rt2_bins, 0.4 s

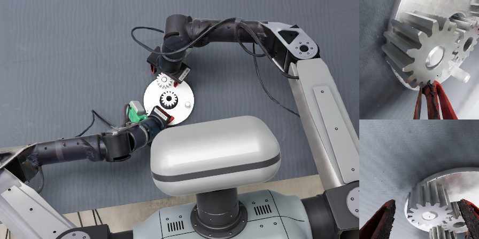R 409 41 36, -18 19 -97, -71 -70 0, 60. L 295 44 24, 31 -58 -76, 56 -53 64, 0. Camera 78 59 1314, 16 -3 -99, -18 -98 0

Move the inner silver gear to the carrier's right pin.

0 128 128 127 128 128 128 106 128 128 128 128 128 129 255
